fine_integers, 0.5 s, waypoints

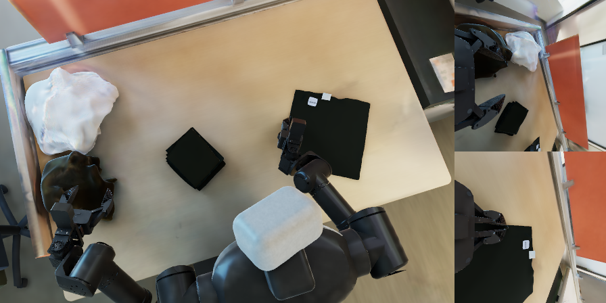R 457 -273 15, 68 -37 -63, -49 -87 -2, 9. L 376 450 243, 76 -30 -58, -37 -93 -1, 92. Camera 131 88 1397, 20 -6 -98, -29 -96 0
45715,-27277,1462,25758,-6902,12276,888,37584,44958,24267,26088,-5059,13427,9240

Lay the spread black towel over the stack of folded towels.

45997,-26244,3221,26226,-6270,12356,0,37584,44958,24267,26088,-5059,13427,9240
